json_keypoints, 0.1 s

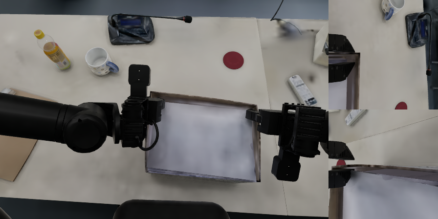R 368 -270 201, 45 -3 -89, 7 100 0, 20. L 407 51 201, 49 -4 -87, -8 -100 0, 21. Camera 149 -10 848, 33 4 -94, 2 -100 -3
{"right": {"points": [313.8, -266.1, 307.7, 366.3, -290.0, 200.6, 369.2, -249.9, 200.6]}, "left": {"points": [347.9, 55.6, 304.9, 405.3, 30.2, 200.6, 408.7, 71.0, 200.6]}}

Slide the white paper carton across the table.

{"right": {"points": [322.8, -269.4, 309.8, 377.6, -294.2, 204.0, 381.0, -254.6, 204.0]}, "left": {"points": [359.1, 55.4, 306.3, 419.9, 30.0, 204.0, 422.9, 69.7, 203.7]}}
